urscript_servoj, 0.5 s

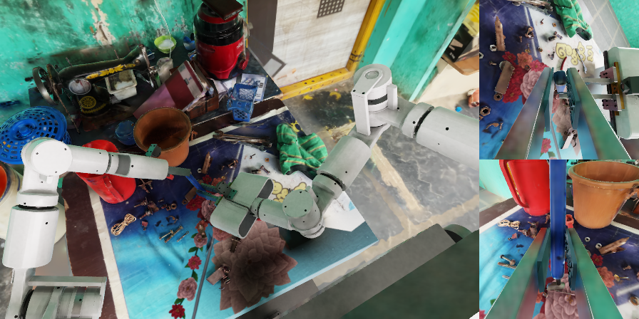R joints -18 100 -18 -99 4 77 98, 436 25 155, 76 48 -44, 53 -85 -3, 13. L joints -138 -94 122 -76 -64 90 -2, 482 56 212, -11 -74 -67, -68 -43 59, 11. Camera 92 96 893, 45 -24 -86, -46 -89 0
servoj([-0.3195, 1.7426, -0.3201, -1.7217, 0.0687, 1.3401, 1.7121]) # right
rq_move(219) # right
servoj([-2.4012, -1.6471, 2.1248, -1.3250, -1.1182, 1.5768, -0.0301]) # left
rq_move(225) # left

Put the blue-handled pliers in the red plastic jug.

servoj([-0.2906, 1.6725, -0.3063, -1.8319, 0.0885, 1.3501, 1.6918]) # right
rq_move(141) # right
servoj([-2.4382, -1.6346, 2.1396, -1.3504, -1.0939, 1.5957, -0.0740]) # left
rq_move(255) # left
